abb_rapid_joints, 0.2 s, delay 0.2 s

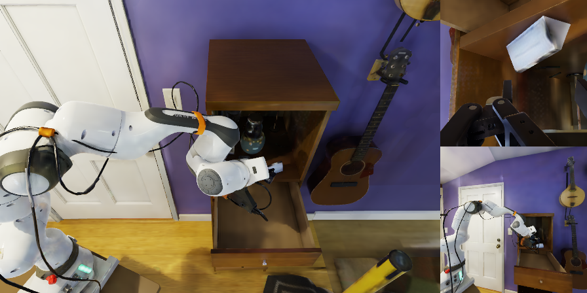R joints -53 17 4 -109 83 157 -101, 559 510 -298, 28 77 -57, -94 34 0, 60. Camera 624 -75 401, -26 64 -72, 92 38 0
MoveAbsJ [-53.3,17.0,3.7,-109.1,83.2,156.8,-101.3], vmax, fine, tool0;
g_MoveTo 59.8;

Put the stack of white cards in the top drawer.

MoveAbsJ [-53.4,17.9,3.9,-108.2,84.6,157.1,-102.5], vmax, fine, tool0;
g_MoveTo 60.5;
